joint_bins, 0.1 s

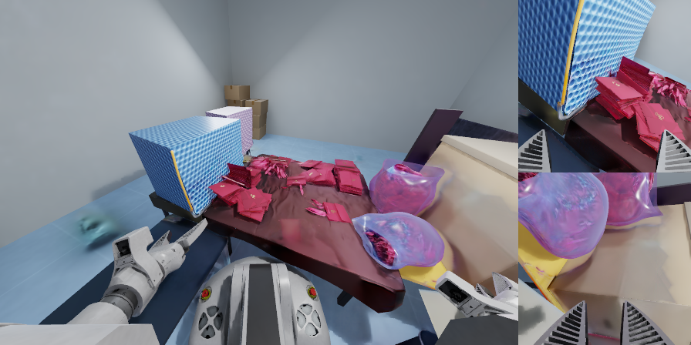R joints -147 -13 8 -160 -64 -66 3, 34 -580 236, 51 -79 -34, 18 -28 94, 39. L joints 142 -16 -10 -167 -18 32 -11, 204 253 234, 92 -2 -39, 12 -94 32, 119. Base. Camera -115 25 661, 85 -3 -53, -2 -100 2

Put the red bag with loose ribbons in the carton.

130 125 133 132 127 143 134 90 128 128 128 128 128 128 128 253 128 128 128
